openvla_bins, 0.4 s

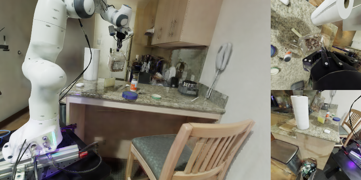R -150 -344 1199, -28 69 67, -18 -72 67, 5. Camera 336, 15 -95 -28

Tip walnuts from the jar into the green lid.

170 134 108 145 128 135 1
